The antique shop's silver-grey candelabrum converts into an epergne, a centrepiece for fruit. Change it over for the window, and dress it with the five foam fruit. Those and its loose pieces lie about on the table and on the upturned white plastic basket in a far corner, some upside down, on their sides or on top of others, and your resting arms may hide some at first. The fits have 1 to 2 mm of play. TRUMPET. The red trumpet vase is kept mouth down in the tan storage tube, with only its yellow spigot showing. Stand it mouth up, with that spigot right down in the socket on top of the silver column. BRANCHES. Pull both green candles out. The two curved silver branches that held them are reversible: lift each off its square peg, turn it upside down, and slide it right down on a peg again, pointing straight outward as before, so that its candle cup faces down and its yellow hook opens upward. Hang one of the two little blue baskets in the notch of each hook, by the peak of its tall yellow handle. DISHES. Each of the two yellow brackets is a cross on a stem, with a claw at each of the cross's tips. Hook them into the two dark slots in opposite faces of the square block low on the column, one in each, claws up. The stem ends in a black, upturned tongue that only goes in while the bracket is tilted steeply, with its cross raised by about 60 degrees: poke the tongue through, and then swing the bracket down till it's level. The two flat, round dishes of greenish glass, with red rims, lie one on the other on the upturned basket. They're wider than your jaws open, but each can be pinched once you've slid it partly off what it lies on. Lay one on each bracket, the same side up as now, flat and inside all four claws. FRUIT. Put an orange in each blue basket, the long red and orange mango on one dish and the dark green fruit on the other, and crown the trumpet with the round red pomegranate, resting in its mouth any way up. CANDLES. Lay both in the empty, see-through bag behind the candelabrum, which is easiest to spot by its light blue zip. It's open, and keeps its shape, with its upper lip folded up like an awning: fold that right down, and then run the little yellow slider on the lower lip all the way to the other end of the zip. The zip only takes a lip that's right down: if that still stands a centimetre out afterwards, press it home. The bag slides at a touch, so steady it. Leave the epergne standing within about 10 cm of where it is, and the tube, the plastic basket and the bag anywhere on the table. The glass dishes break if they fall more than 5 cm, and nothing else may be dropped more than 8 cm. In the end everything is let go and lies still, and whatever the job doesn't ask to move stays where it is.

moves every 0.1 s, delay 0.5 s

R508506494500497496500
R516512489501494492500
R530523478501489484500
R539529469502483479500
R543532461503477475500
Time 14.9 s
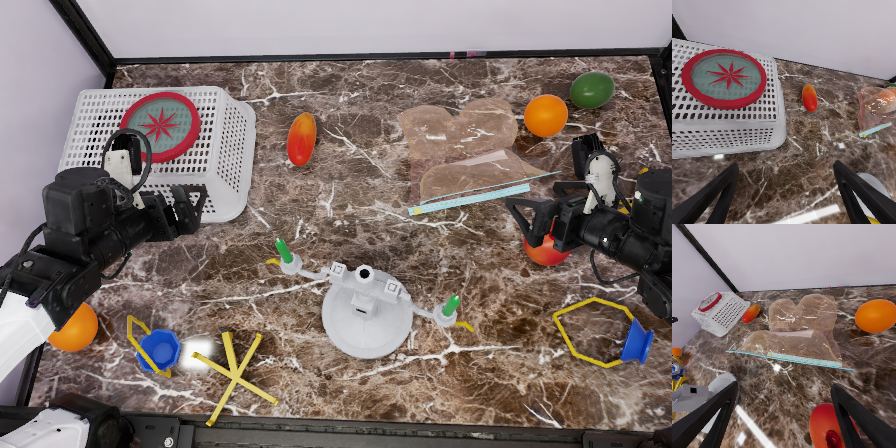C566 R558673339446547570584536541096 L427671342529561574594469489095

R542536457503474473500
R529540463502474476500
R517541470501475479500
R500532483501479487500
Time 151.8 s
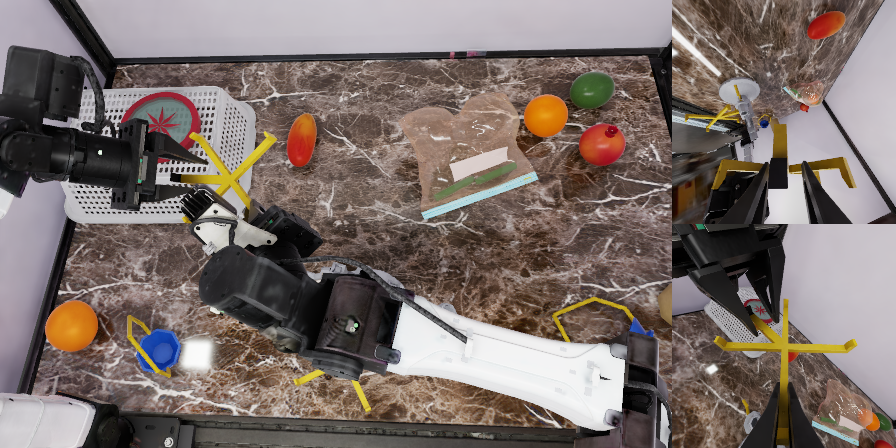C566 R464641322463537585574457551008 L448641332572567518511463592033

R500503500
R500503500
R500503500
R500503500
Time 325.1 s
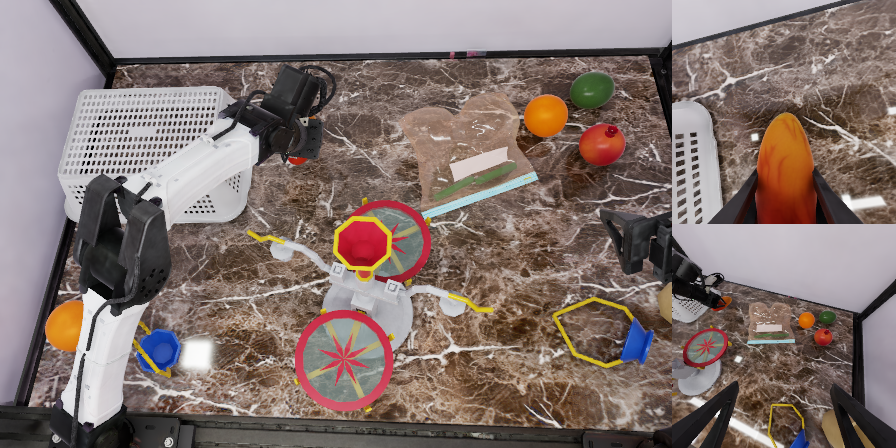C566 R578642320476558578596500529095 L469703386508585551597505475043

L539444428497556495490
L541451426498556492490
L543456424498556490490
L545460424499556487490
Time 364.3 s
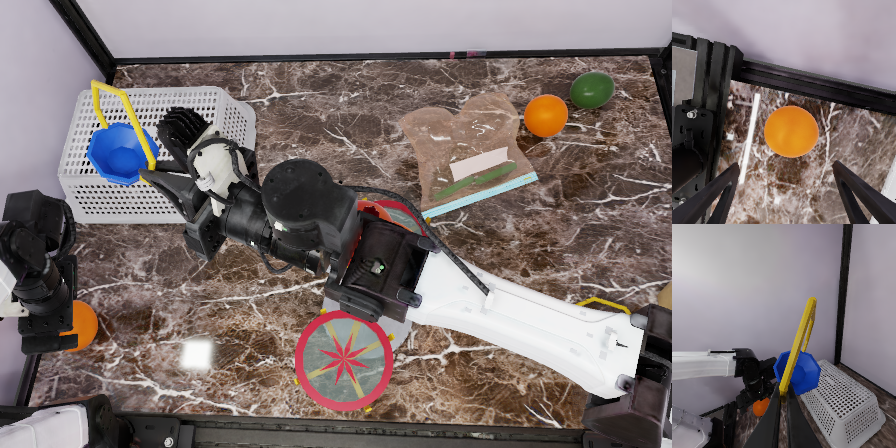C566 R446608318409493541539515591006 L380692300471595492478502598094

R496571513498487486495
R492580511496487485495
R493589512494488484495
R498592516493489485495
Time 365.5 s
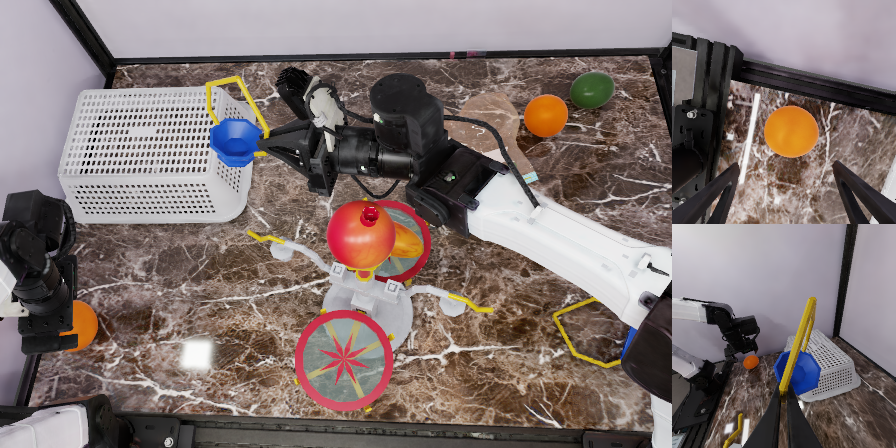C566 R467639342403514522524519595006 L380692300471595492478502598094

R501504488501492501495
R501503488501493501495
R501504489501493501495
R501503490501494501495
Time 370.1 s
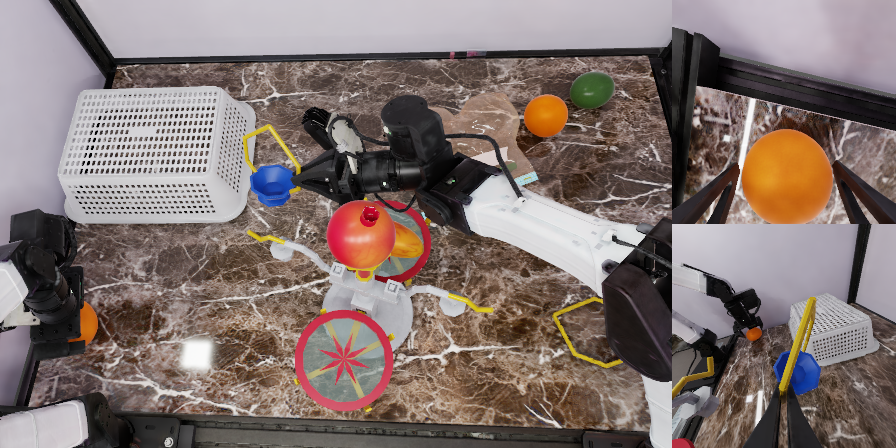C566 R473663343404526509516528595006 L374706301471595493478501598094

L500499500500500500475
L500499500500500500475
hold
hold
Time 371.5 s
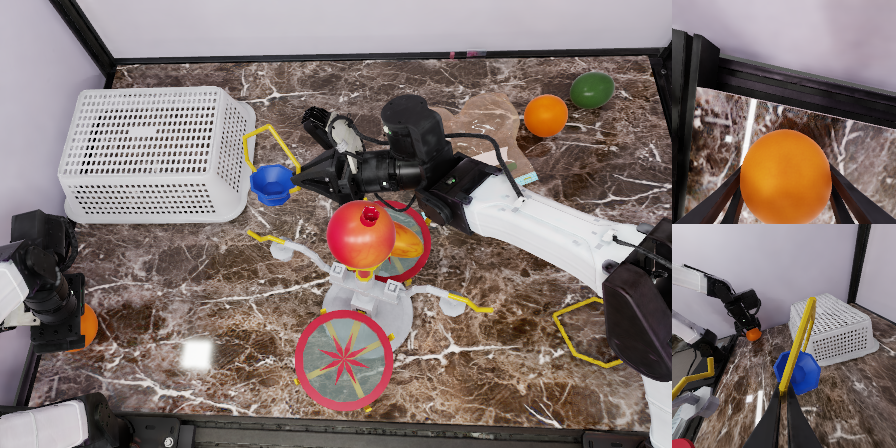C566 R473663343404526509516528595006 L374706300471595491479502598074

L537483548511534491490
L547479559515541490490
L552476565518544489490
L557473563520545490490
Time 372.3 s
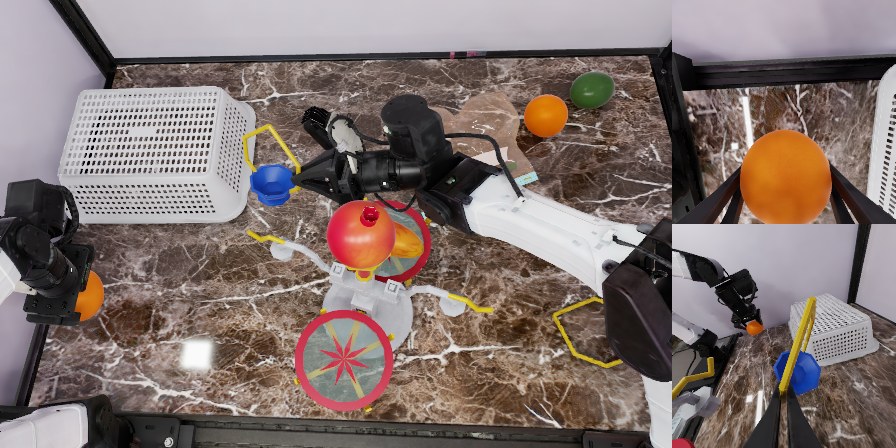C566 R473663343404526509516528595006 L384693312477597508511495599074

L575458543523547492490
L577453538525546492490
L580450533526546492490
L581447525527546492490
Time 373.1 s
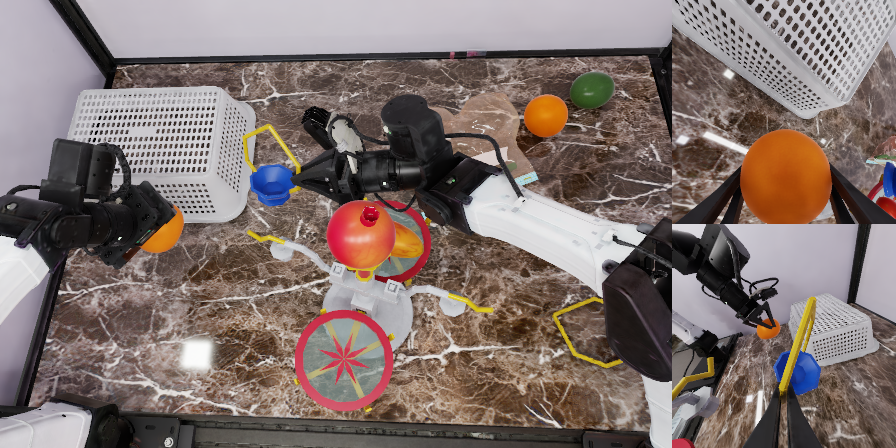C566 R473663343404526509516528595006 L420678334515590541578464550074

L562447501525534491490
L542460503518523492490
L528469505514515492490
L520475506510509493490
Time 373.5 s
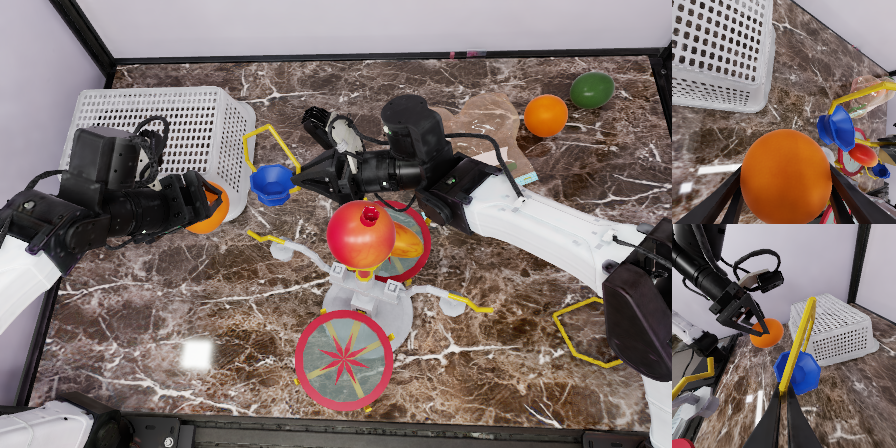C566 R473663343404526509516528595006 L440668336539580546588454506074

L517476506509507493490
L516477506508506493490
L516478506507505493490
L514479505507504494490
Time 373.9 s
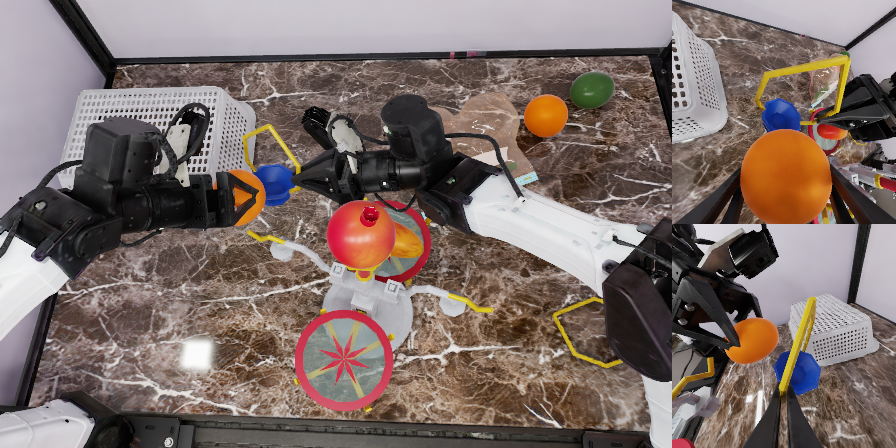C566 R473663343404526509516528595006 L454660334554571544584452474074

L510485504505503495490
L505491502503502497490
L501496501
hold
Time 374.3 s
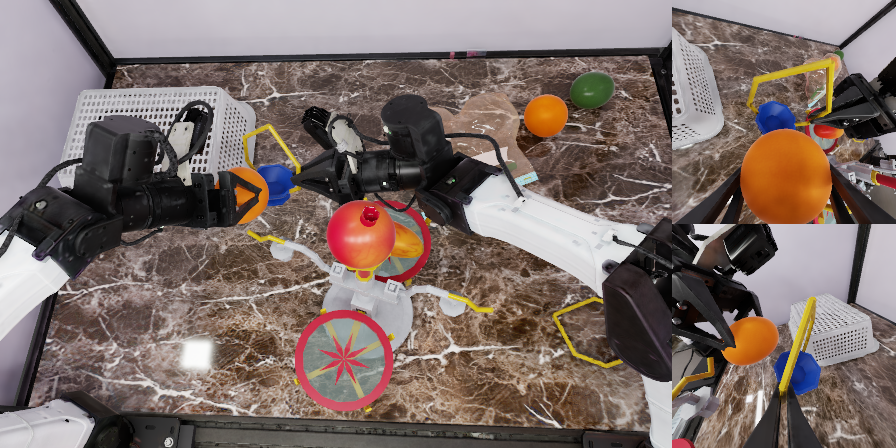C566 R473663343404526509516528595006 L455658335557569544582452470074

hold
L498501501
L498502501
L498502501
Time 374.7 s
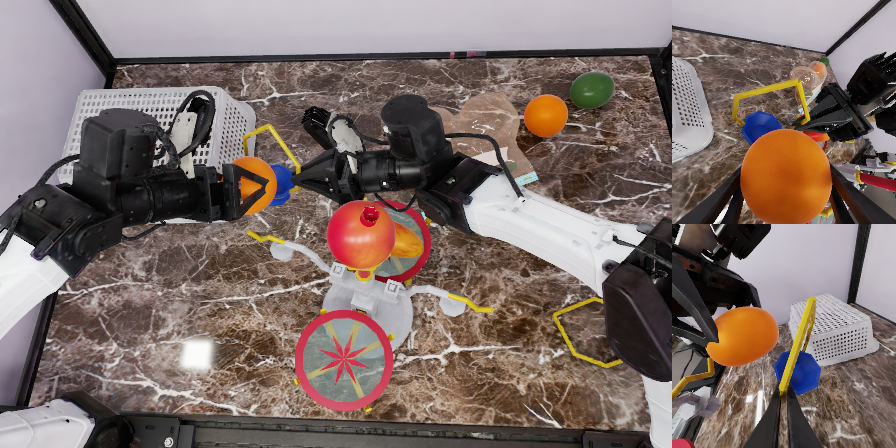C566 R473663343404526509516528595006 L459654336562564545578449465074

L498501500
L499501500
hold
hold
L498501500
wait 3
L501504506499500499490
L502507512499501498490
L504509517499502497490
L505508520499503495490
L507504519501503495490
L509501518502503495490
L508498513503503496490
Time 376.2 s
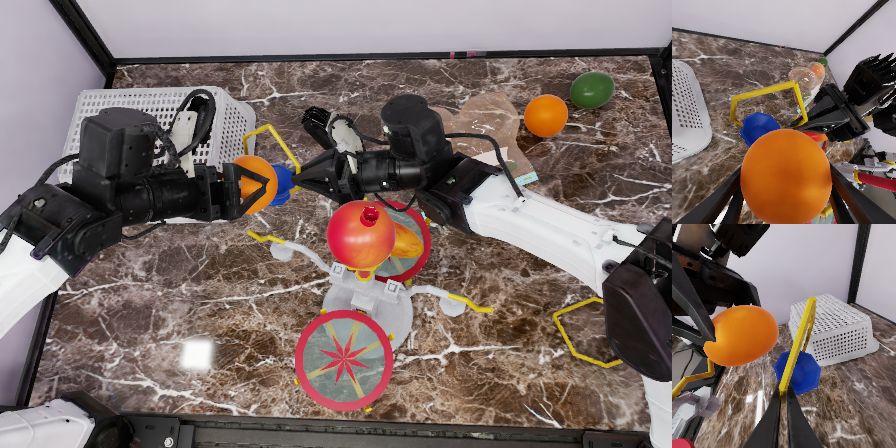C566 R473663343404526509516528595006 L459654336562564545578449464074

L507498511503503496490
L505499509503502497490
L505500509502502497490
L505500507502501498490
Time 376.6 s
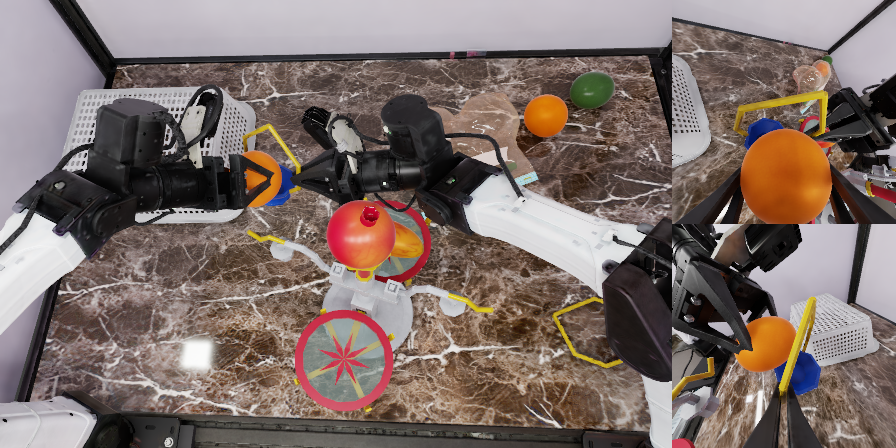C566 R473663343404526509516528595006 L460659341563565542577447466074

L504501507
L504501507
L505502508
L504502507
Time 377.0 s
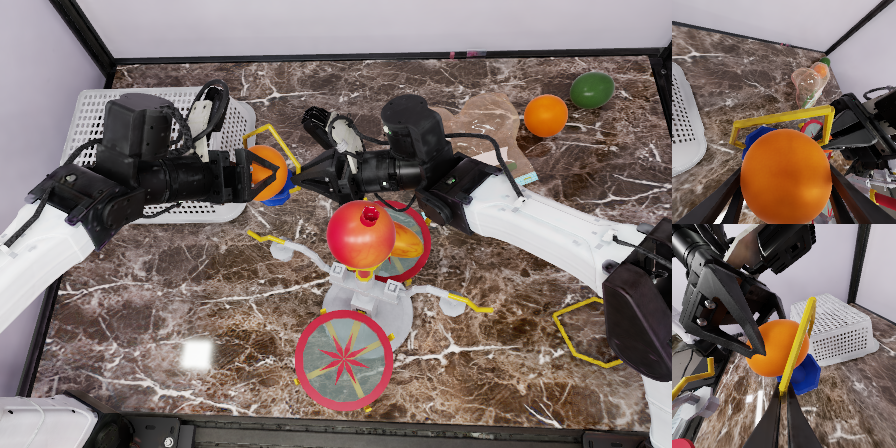C566 R473663343404526509516528595006 L461660344565564542576446465074

L503501505
L502499502
L502498502
L502498502
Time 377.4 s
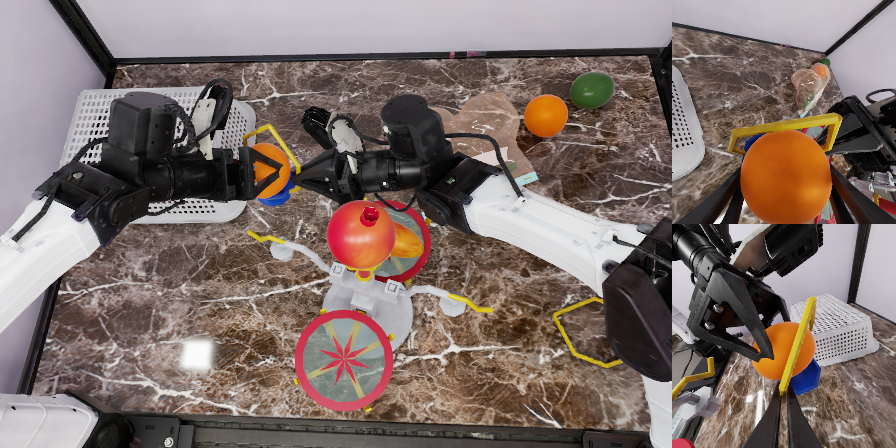C566 R473663343404526509516528595006 L462661345565563542576446464074

L502499501
hold
hold
hold
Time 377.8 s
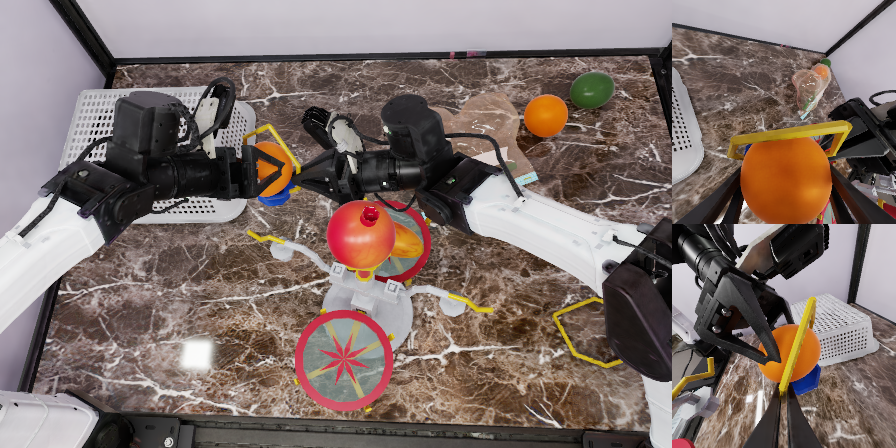C566 R473663343404526509516528595006 L463662346565563542576446464074

hold
L499502499
L499502499
L499502499
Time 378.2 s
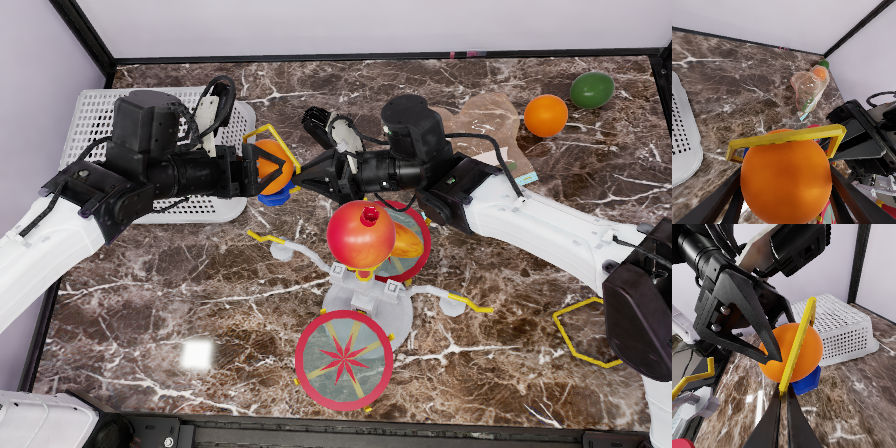C566 R473663343404526509516528595006 L463661347566562543575445463074

L499502499
L499502500
L499502500
L499502499
L499502499
L500502499
L500502499
L500502499
L500502499
hold
L499502499
hold
L500502499499500500521
L500502499499500500521
L500502499499500500518
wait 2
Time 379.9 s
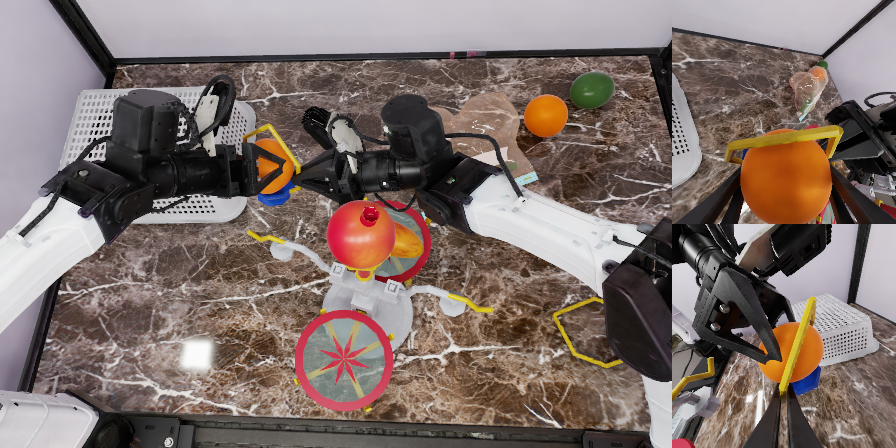C566 R473663343404526509516528595006 L463661347567561543575445463074

hold
hold
hold
hold
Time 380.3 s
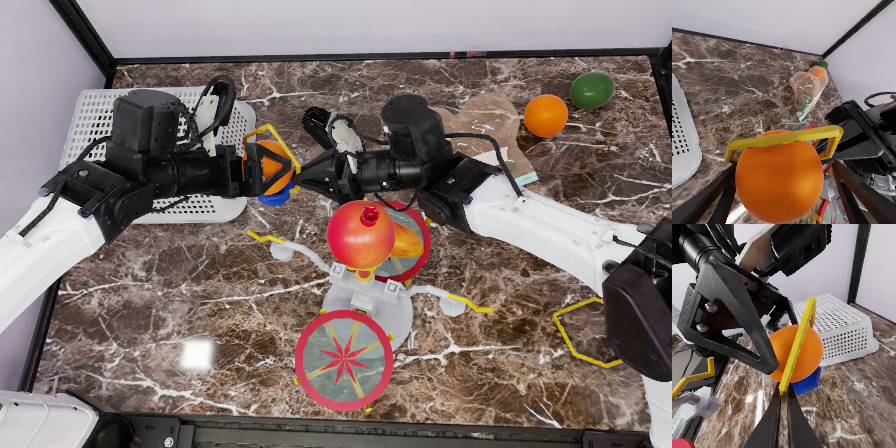C566 R473663343404526509516528595006 L463661347567561543575445463093

hold
L498498497
L497494495
L495491491
L494487488
L492483484
L492479481
L492480481
L493483483
L495487486
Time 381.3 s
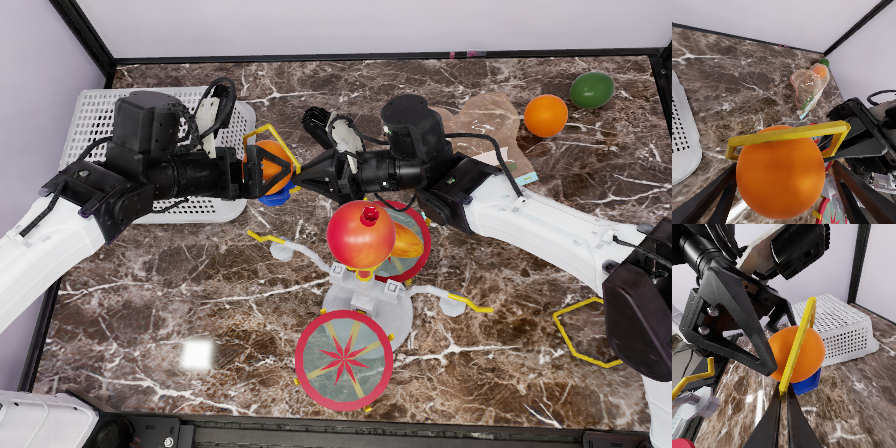C566 R473663343404526509516528595006 L463662346566563541575445464093

L495490487
L496490487
L496489487
L496488487
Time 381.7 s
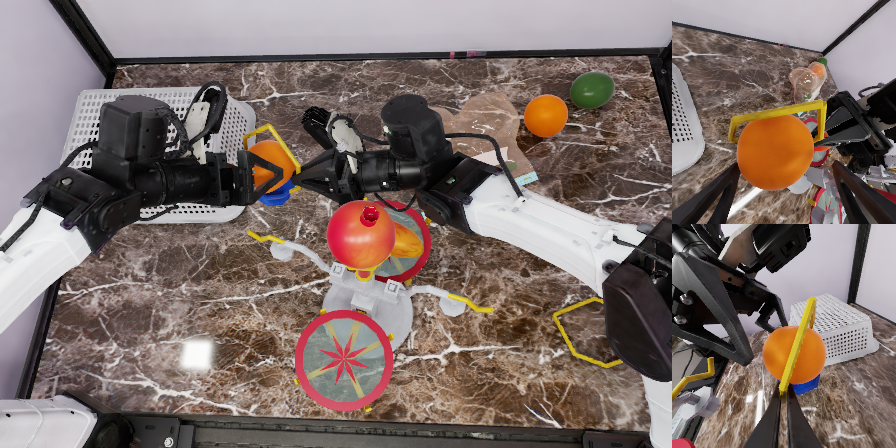C566 R473663343404526509516528595006 L461658342566562542575445464093

L497490490
L497492492
L498493494
L498493495
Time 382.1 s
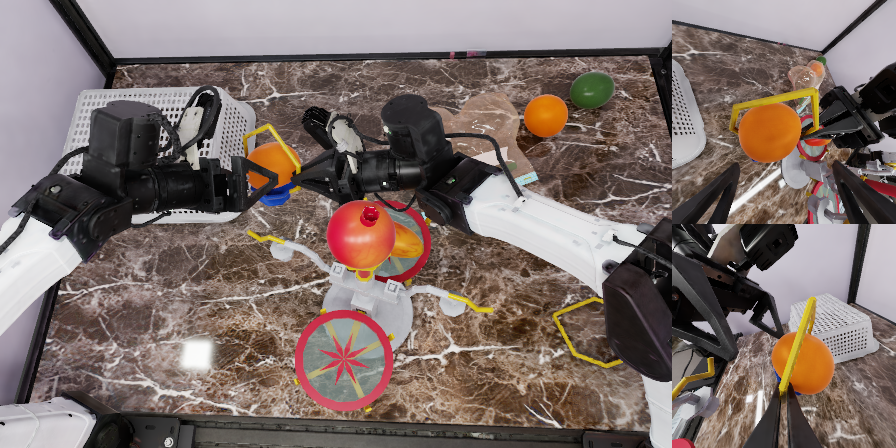C566 R473663343404526509516528595006 L460657339566563541575445464093

L499492496
L499492496
L499492497
L499494498
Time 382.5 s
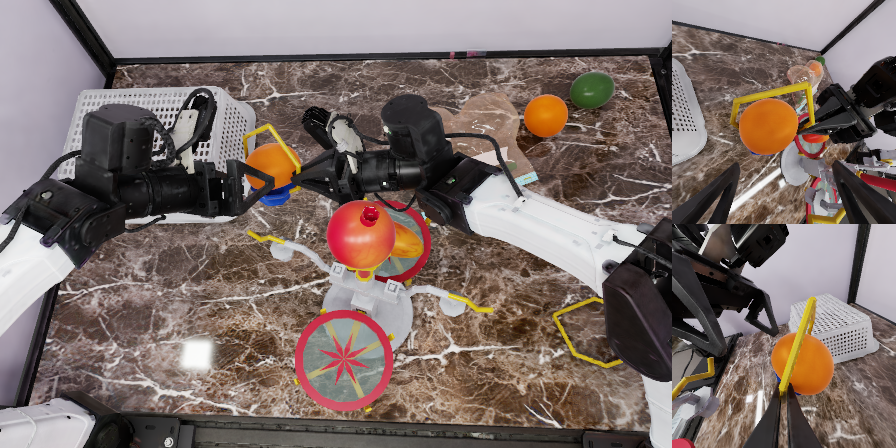C566 R473663343404526509516528595006 L459656338566562541575445463093

L500498499
hold
hold
hold
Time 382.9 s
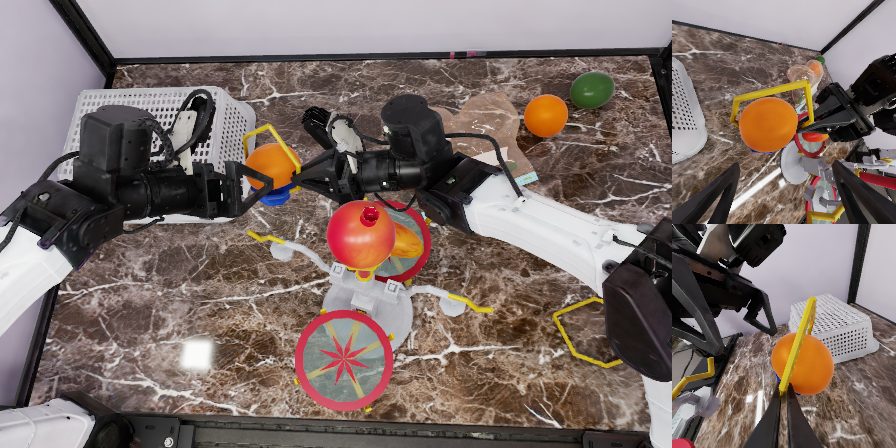C566 R473663343404526509516528595006 L459655337566562542575445463093

R498487502504505500495
R496475505507509501495
R496449509512519501495
R496426511517526502495
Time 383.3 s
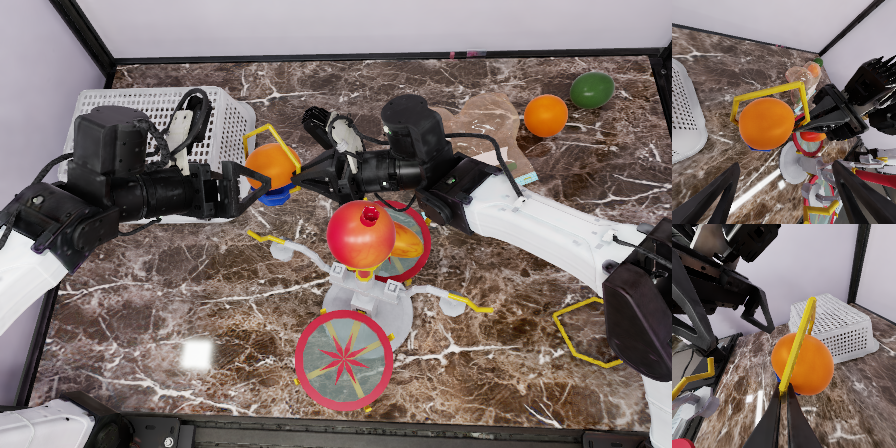C566 R473663343404526509517528595006 L458654337567561542575444463093

R500409506519531504495
R506404503520533505495
R512414495517532505495
R514425489513530504495
R508440474509524504495
R501448460507518504495
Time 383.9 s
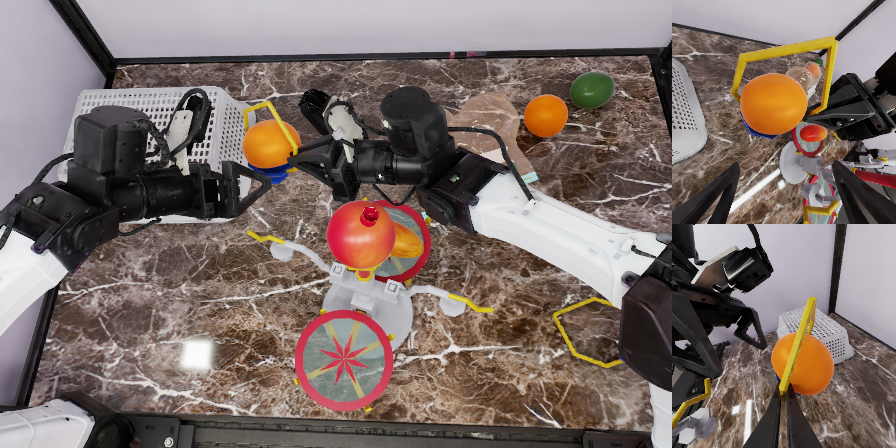C566 R472650346406523526531519593006 L458654336567561542575444463093

R498455448505512505495
R497457442503508506495
R499461439502506506495
R500464437501506507495
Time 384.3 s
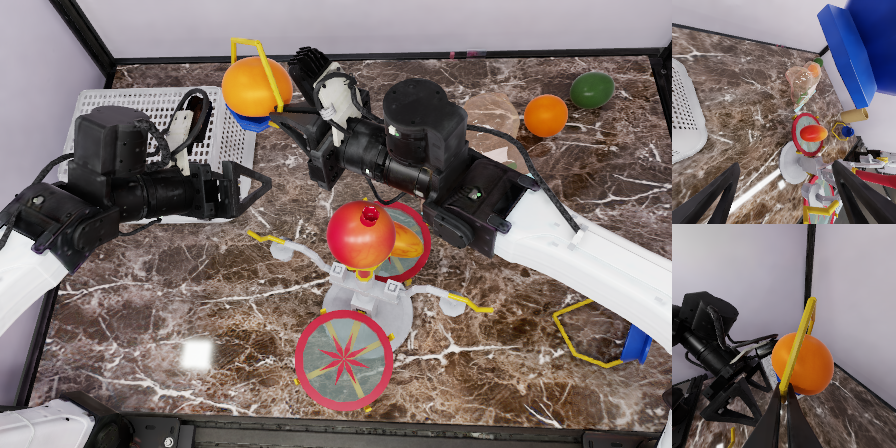C566 R473620341414509551552507585006 L458654336566562542575445463093

R489490442498507502495
R477516447496507498495
R467545460495508492495
R459569471495509487495
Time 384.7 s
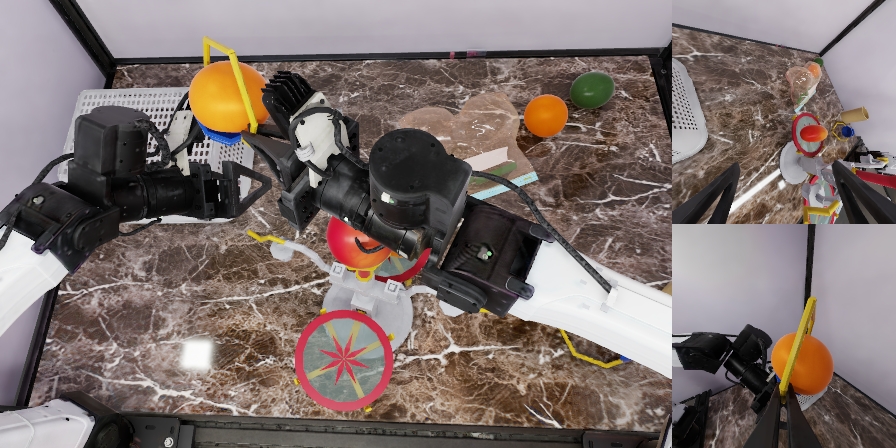C566 R469605322417501556556506582006 L458654337566562543575445463093

R455585475496510484495
R456591473497510483495
R462588472498510485495
R468585473498511487495
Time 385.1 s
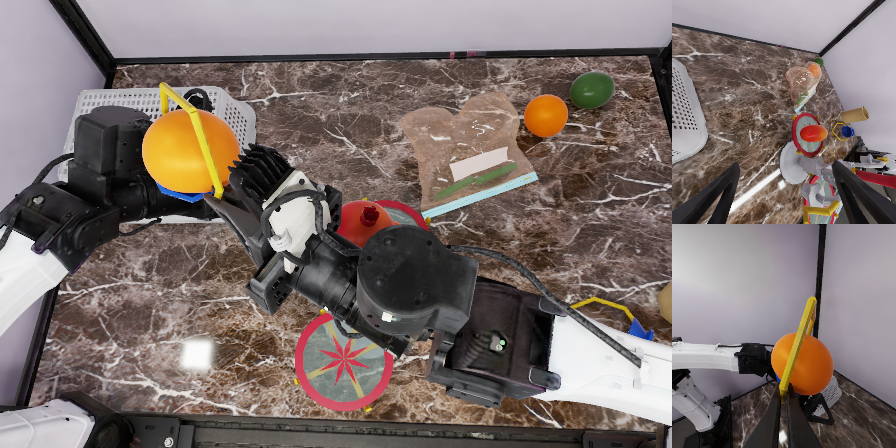C566 R465597300417496556555508583006 L458654337566562543575445463093

R472586489498514489495
R474588504498517492495
R478587521497519495495 L488497497504499505500
R482584529497520498495 L477493492508498509500
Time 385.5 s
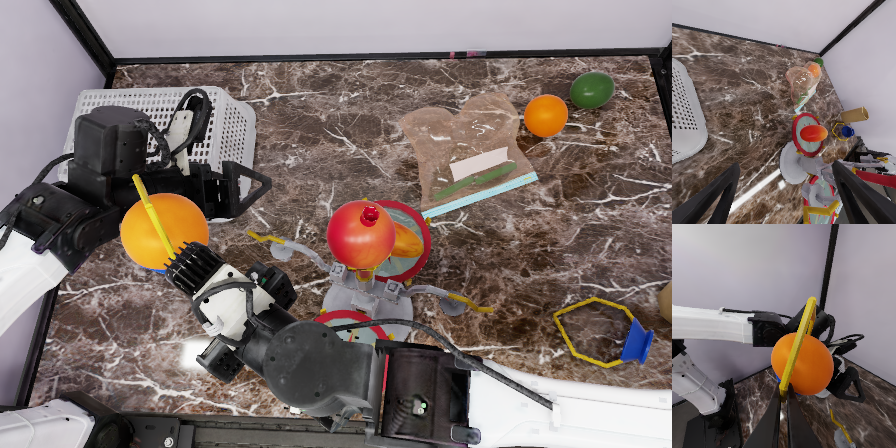C566 R452618290420509559560503580006 L458654337566562543575445463093

R489580537497522502495 L454486484515495518500
R495575545498524505495 L435477476522493525500
R506553557497530515495 L422474472526492530500
R514531565497535524495 L416477472526491534500
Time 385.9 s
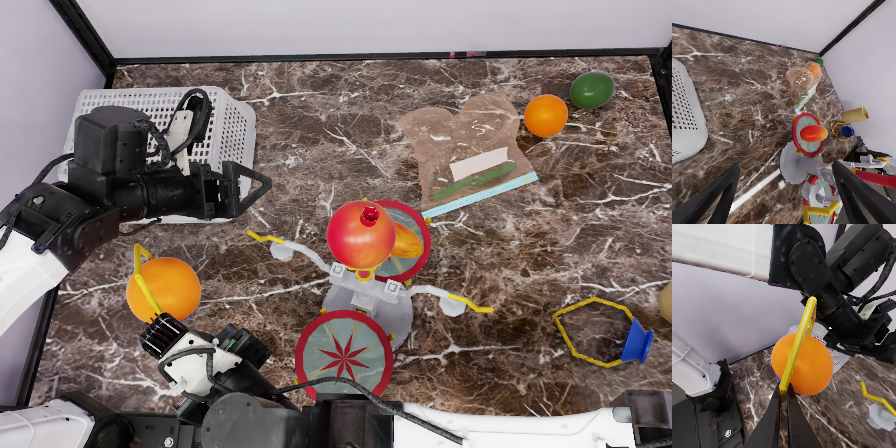C566 R443643285426520565566497575006 L458654337566562543575445463093

R519509558498533527495 L427488477520492532500
R521496548499529527495 L440497482514493529500
R517497528500520519495 L462505490507496521500
R511504513500513511495 L478509496502498514500
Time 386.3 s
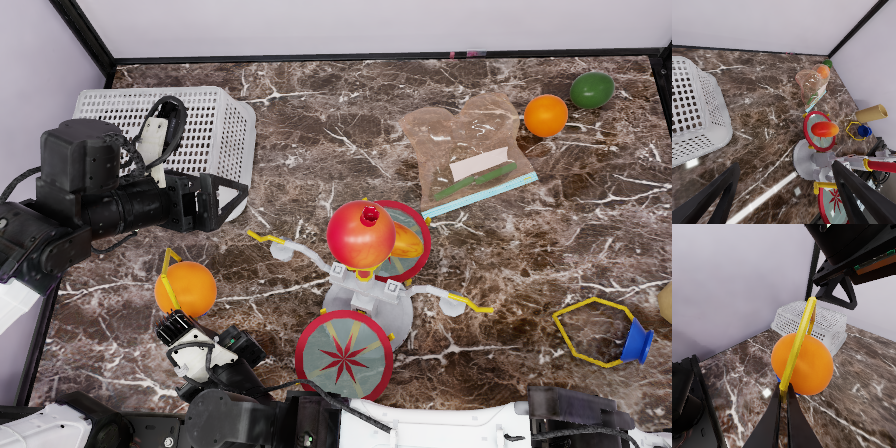C566 R439667294438524575577498564006 L448649332557562554582460460093

R506513504500508504495 L488508499500499508500
R504519501500506500495 L492507500500499505500
R503521500500505499495 L493506500500499504500
R502522500500505498495 L493505500500499503500
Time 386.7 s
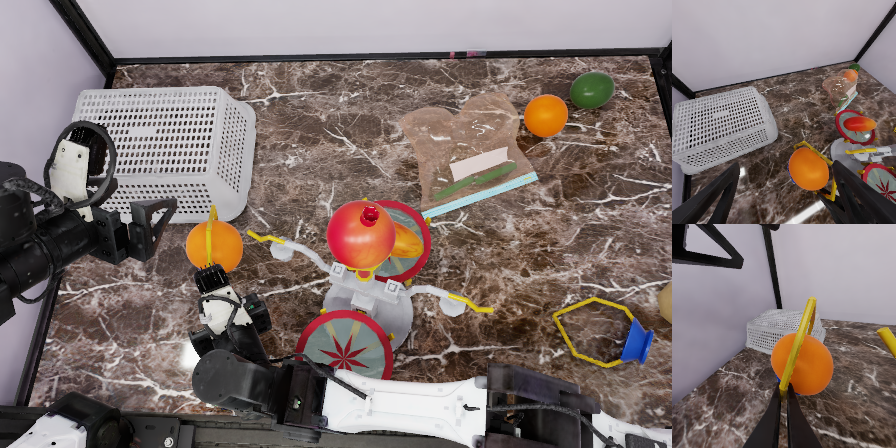C566 R444669311456513589589518542006 L428641326537557573591491460093

R502520500500504497495 L494502500
R501514500500502497495 L496500499
R501503499
R501497499
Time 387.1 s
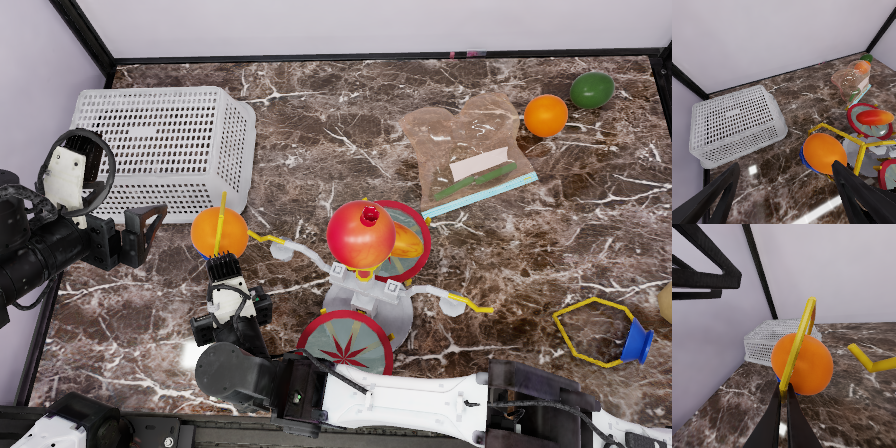C566 R445666313460509591589526537006 L425642325533559574592498461093

R500497499
R500497498
R500497498
R500497499
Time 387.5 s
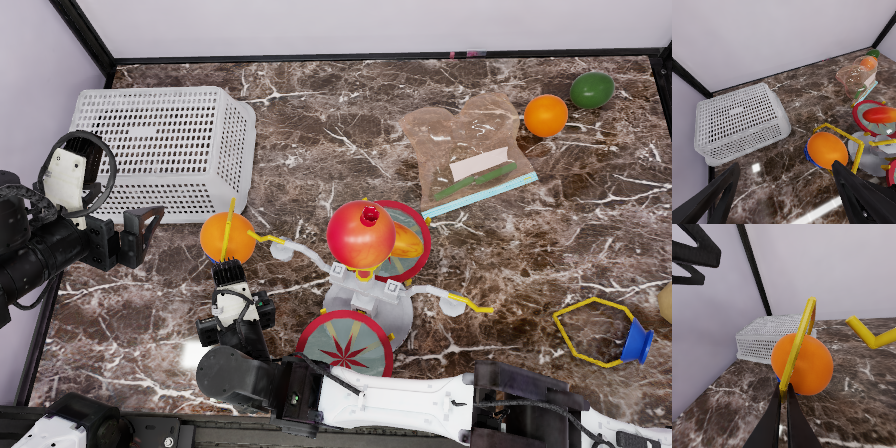C566 R446672314464510593591524533006 L424643326531560574592500461093

R500497499
R500497499
R500497499
R500497499
R500497499
R500497499
R500498499
R500498499
R500498499
R500498499
R500498499
R507497500500501501495
R514496501501502501495
R518496500
R519494499501502503495
R519493498501502503495
R518494497501502503495
